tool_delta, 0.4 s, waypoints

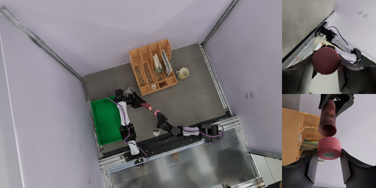R 135 1348 126, -79 1 62, -18 -96 -21, 44. L 24 1354 210, 89 41 20, 30 -86 42, 41. Camera 1534, 0 98 20, 100 0 0

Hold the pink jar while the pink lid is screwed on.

R500500500500500500456 L500500500501501501459
